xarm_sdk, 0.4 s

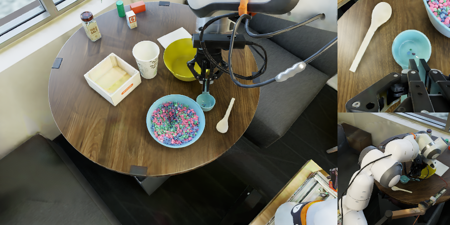R 497 -20 60, -44 38 -81, 66 75 0, 10. Camera 264 332 666, 35 -30 -89, -64 -77 0
arm.set_servo_cartesian([496.6, -20.1, 59.8, -179.8, -35.5, 138.9])
arm.set_gripper_position(93)

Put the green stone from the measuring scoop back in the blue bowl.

arm.set_servo_cartesian([489.5, -15.3, 57.9, -180.2, -36.1, 139.4])
arm.set_gripper_position(100)
